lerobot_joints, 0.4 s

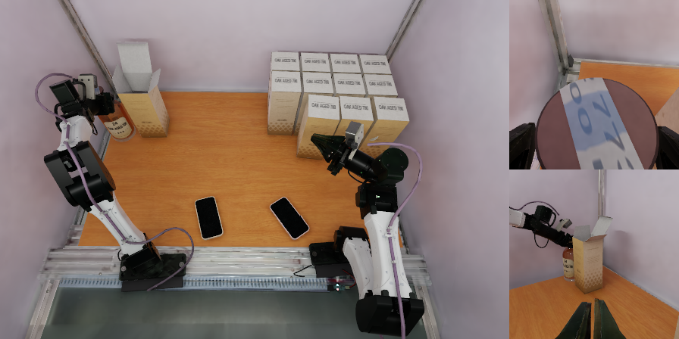R joints -9 35 33 13 -63 11, 219 -191 360, 59 80 9, 80 -60 -1, 3. L joints 24 115 92 -8 22 13, 552 483 206, 87 -1 -49, -2 -100 -1, 70. Camera -183 14 945, 48 -5 -87, -8 -100 2
{"right_j1.pos": -9.3, "right_j2.pos": 34.6, "right_j3.pos": 33.1, "right_j4.pos": 13.2, "right_j5.pos": -62.7, "right_j6.pos": 10.9, "right_grip.pos": 3, "left_j1.pos": 24.3, "left_j2.pos": 115.3, "left_j3.pos": 92.1, "left_j4.pos": -8.2, "left_j5.pos": 21.8, "left_j6.pos": 12.5, "left_grip.pos": 76}

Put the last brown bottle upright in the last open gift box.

{"right_j1.pos": -9.3, "right_j2.pos": 34.6, "right_j3.pos": 33.1, "right_j4.pos": 13.2, "right_j5.pos": -62.7, "right_j6.pos": 10.9, "right_grip.pos": 3, "left_j1.pos": 23.6, "left_j2.pos": 117.2, "left_j3.pos": 92.7, "left_j4.pos": -7.5, "left_j5.pos": 20.4, "left_j6.pos": 11.6, "left_grip.pos": 76}
